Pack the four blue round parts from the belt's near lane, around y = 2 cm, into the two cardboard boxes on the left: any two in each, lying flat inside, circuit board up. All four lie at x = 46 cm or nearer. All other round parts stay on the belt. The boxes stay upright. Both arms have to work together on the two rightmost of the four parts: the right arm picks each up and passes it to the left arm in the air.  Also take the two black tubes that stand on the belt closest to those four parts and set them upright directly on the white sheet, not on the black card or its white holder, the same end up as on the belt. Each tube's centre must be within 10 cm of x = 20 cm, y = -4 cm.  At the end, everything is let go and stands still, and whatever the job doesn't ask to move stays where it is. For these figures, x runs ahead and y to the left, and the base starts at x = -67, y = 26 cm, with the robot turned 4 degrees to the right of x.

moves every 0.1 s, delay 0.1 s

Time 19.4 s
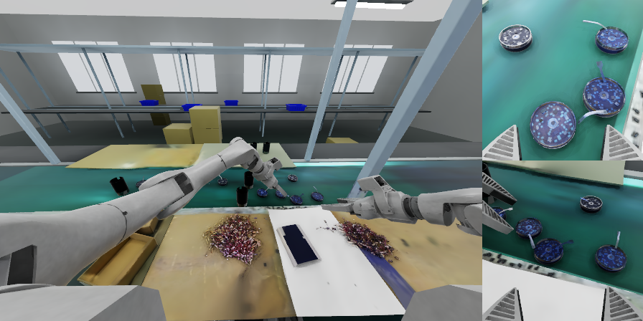C530 R600613352474569568593500536087e609586226 L556628391556578528546500411086e446552316 E500530

hold
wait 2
R502503505501503500500 L502503502
R504506510503506501500 L503506504
R503505511503506501500 L503506504
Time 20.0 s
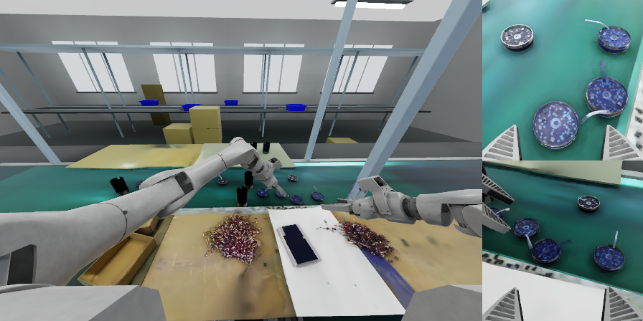C530 R601613352475569568594499534087e608587226 L556628392556578528545500411086e446552316 E500530

R503504512504506500500 L503504504
R504505514504507500500 L503504503
R503505514504508501500 L503504503
R503504514504507501500e485508499 L503504503
